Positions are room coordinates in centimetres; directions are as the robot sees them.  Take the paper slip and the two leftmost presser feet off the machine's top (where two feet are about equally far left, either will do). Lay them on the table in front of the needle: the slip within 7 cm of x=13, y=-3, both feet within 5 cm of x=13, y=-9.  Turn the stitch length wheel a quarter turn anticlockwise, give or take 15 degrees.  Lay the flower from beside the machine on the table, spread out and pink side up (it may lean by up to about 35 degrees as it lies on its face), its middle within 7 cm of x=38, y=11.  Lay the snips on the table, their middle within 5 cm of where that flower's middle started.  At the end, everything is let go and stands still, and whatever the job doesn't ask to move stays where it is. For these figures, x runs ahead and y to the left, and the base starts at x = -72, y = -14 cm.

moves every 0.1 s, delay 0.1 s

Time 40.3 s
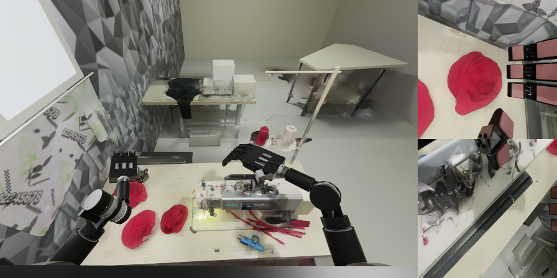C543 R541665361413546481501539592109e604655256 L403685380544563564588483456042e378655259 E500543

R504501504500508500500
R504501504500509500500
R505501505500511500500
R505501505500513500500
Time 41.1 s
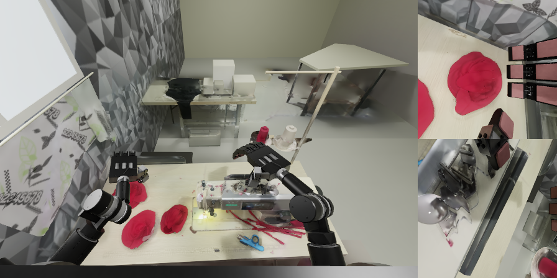C543 R546665366413546514534538586109e581651243 L403685380544563564588483456042e378655259 E500543

R504501504500516500500
R505502503501514502500
R498500500498510503500
R504502501500508501500e499469488 Le504472497
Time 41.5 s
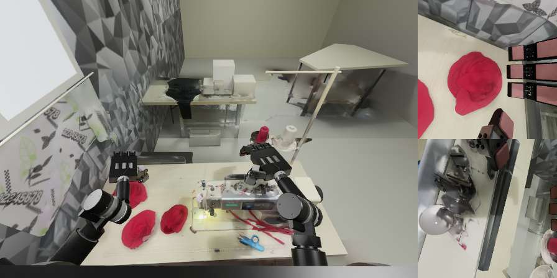C543 R548665368416545532550537578109e562640236 L403686380544563564588483456042e378654259 E500543

R503500501500507500500e500465491 L500498499e505466498
R499500498496505497500e500465496 Le506466499
R502500500499507500500e500465495 L500503500e507466500
R503499501500507500500e500465497 L500505500e508466500
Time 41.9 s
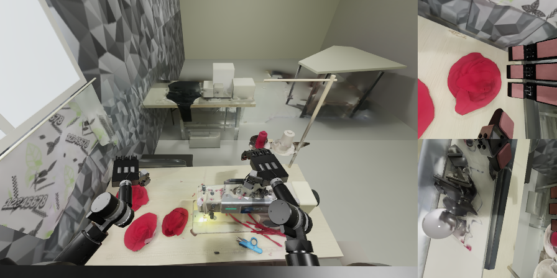C543 R548672368419544539556537574109e561637232 L403691379544563564588483457042e378652257 E500543

R500500499497504498500e500465501 L500507499e508466501
R499499499496503498500e500465504 L500508499e509466503
R503499501500507500500e500465502 L500508500e510465504
R502499501500507500500e500465502 L500509500e511465505
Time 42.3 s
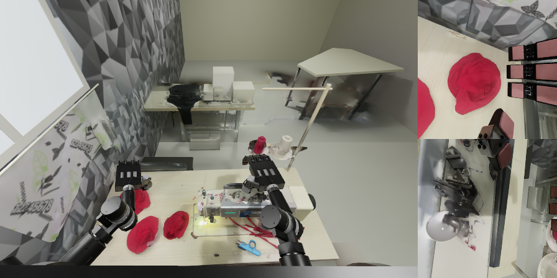C543 R548687368423544545562537569109e558643231 L402705381545563563588483456042e377657260 E500543

R498499499496505499500e500465506 L500509499e512465506
R501498501496510500500e500465507 L500509499e513464508
R502498501497509500500e500475505 L500509500e511474507
R499498499496503500500e500485504 L499509500e509484505
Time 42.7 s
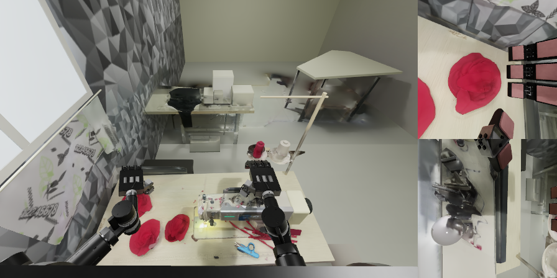C543 R550694365428545553569537563109e561640228 L403712375544563564588483457042e382654255 E500543

R497492499499497500492 L499509500
R497488498501493499492 L500511500
R499490498500494499500 L500509500
R499496498501490498489 L500507500
